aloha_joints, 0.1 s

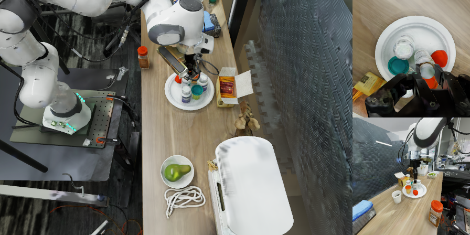R joints 12 2 3 -126 0 127 -27, 511 139 107, -1 0 -100, -68 73 1, 26. Camera 537 -473 931, -5 45 -89, 99 11 0
[0.212, 0.029, 0.057, -2.205, 0.001, 2.224, -0.480, 0.32]

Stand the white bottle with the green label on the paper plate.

[0.212, 0.044, 0.057, -2.207, -0.006, 2.260, -0.478, 0.00]
